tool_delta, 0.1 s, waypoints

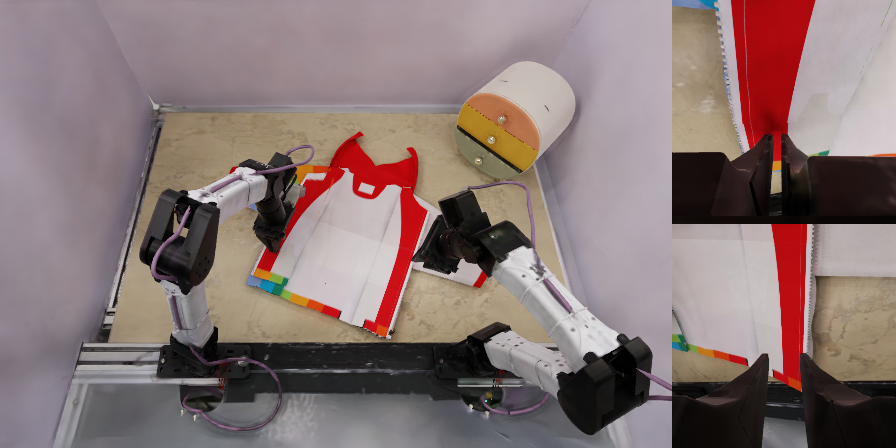R 192 832 346, -21 89 40, 86 36 -36, 23. L -149 931 421, 7 100 -4, 94 -8 -33, 7. Camera 971, 0 89 46, 100 0 0

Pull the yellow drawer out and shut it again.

R561500507487527501501 L500499500500500500493
